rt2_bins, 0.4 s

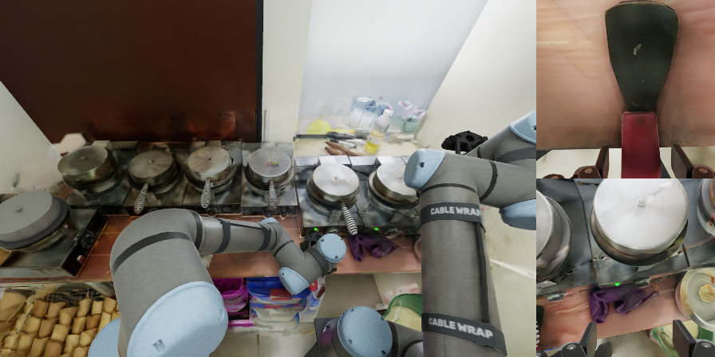R 287 -538 402, 34 -6 -94, -18 -98 0, 68. L 230 -242 20, 17 0 -99, -3 -100 0, 56. Camera -120 -45 895, 70 -4 -71, -4 -100 2

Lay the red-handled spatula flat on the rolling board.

0 128 128 128 128 128 128 57 128 128 129 128 128 128 212
